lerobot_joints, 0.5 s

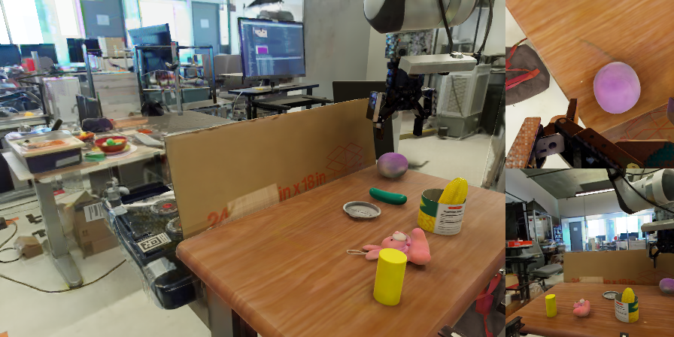R joints -6 46 -19 -87 16 130 -5, 658 -262 95, -1 -2 -100, 42 91 -2, 88. Camera 264 424 285, 77 -55 -33, -59 -81 -2
{"j1.pos": -6.1, "j2.pos": 45.8, "j3.pos": -19.0, "j4.pos": -87.3, "j5.pos": 15.8, "j6.pos": 130.5, "j7.pos": -4.8, "grip.pos": 100}

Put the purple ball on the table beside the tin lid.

{"j1.pos": -6.8, "j2.pos": 47.3, "j3.pos": -18.7, "j4.pos": -85.3, "j5.pos": 16.9, "j6.pos": 130.0, "j7.pos": -5.1, "grip.pos": 100}
